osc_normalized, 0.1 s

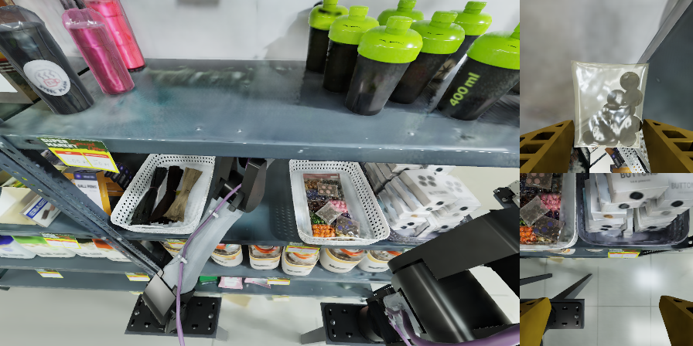R 110 -395 222, 46 0 -89, 3 -100 1, 93. L 517 25 128, 60 61 -51, -55 -15 -82, 57. Camera -57 27 584, 67 2 -74, 4 -100 0

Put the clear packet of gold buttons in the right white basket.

[0.000, 0.000, 0.000, 0.000, 0.000, 0.000, -1.00, -0.072, -0.125, 0.039, 0.002, -0.085, -0.045, -0.09]
